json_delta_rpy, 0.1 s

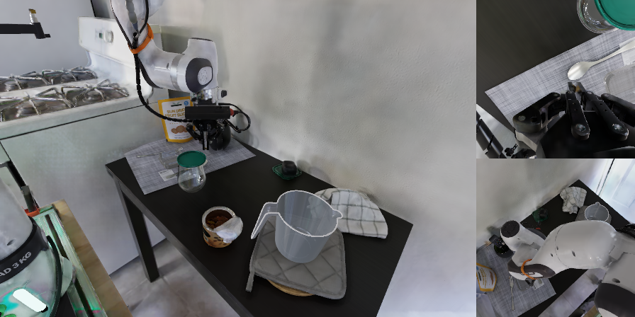R 546 151 82, -1 2 -100, -79 61 2, 11. Camera 104 -442 507, 60 58 -54, 71 -70 3

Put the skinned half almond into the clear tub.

{"arm": {"position": {"x": -5.4, "y": 6.9, "z": 0.2}, "grip": 0.00}}
